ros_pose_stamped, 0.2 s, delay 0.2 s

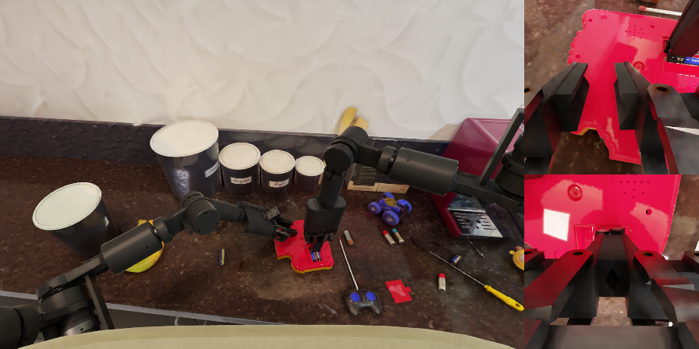R 512 -158 47, 0 0 -100, 15 -99 0, 0. L 575 -88 47, 24 -73 -64, -95 -31 0, 22. Base. Camera 115 1 710, 73 0 -68, 0 -100 0
right_pose: {position: {x: 0.5117, y: -0.1585, z: 0.0471}, orientation: {x: 0.997, y: 0.073, z: 0.000, w: 0.002}}
right_gripper: {position: 0.0000}
left_pose: {position: {x: 0.5750, y: -0.0877, z: 0.0474}, orientation: {x: 0.734, y: -0.531, z: 0.343, w: 0.249}}
left_gripper: {position: 0.0217}
base: {forward: 0.0000, left: 0.0000, turn_left: 0.000}

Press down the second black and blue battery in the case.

right_pose: {position: {x: 0.5123, y: -0.1588, z: 0.0402}, orientation: {x: 0.997, y: 0.072, z: -0.001, w: 0.002}}
left_pose: {position: {x: 0.5744, y: -0.0869, z: 0.0496}, orientation: {x: 0.736, y: -0.536, z: 0.335, w: 0.242}}
left_gripper: {position: 0.0210}
